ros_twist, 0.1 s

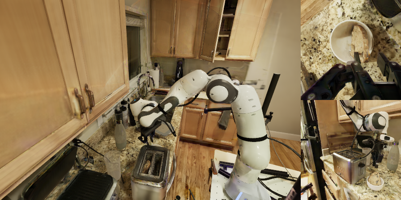R 566 -34 141, -23 -12 -96, 42 88 -21, 35. Camera 225 684 848, 38 -82 -43, -91 -42 0

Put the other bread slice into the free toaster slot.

twist: {linear: {x: -0.019, y: -0.009, z: -0.079}, angular: {x: 0.00, y: 0.00, z: 0.00}}
gripper: {position: 0.036}
